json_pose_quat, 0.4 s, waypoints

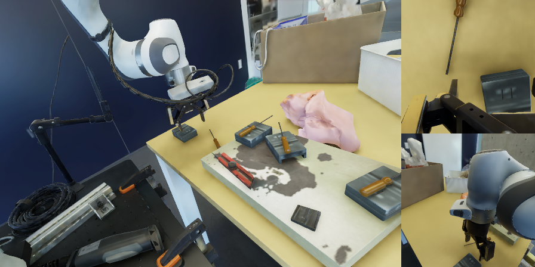R 564 222 53, 3 0 -100, -99 16 -2, 87. Camera 294 -361 377, 39 78 -49, 81 -55 -22
{"arm": {"position": [0.564, 0.222, 0.053], "rotation": [0.011, -0.647, 0.762, -0.007], "gripper": 0.087}}

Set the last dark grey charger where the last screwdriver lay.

{"arm": {"position": [0.547, 0.271, 0.046], "rotation": [0.000, -0.709, 0.705, -0.001]}}
